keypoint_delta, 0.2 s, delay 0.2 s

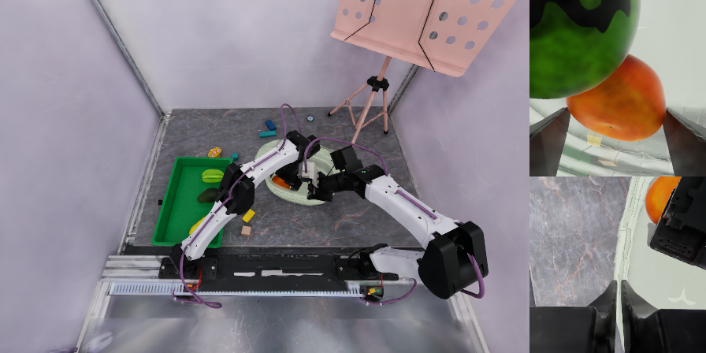R 130 729 333, -72 68 11, 14 0 99, 4. L 35 810 420, -19 98 9, 84 21 -49, 85. Camera 855, -3 87 49, 100 3 0

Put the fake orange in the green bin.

R498501498499498502497498493 L505513498502501500496496505
